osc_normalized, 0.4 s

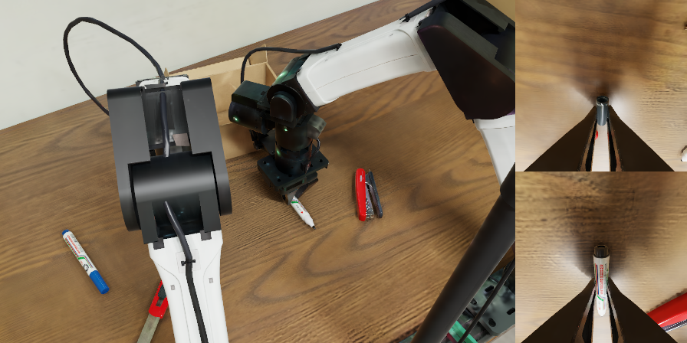R 329 -49 14, -2 -1 -100, 0 -100 1, 14. L 391 124 17, -2 1 -100, 0 -100 -1, 14. Camera -93 260 694, 56 -32 -76, -50 -87 0

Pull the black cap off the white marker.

[-0.003, 0.001, -0.001, 0.000, 0.000, 0.000, 0.19, 0.000, 0.000, 0.000, 0.003, -0.001, 0.003, 0.24]
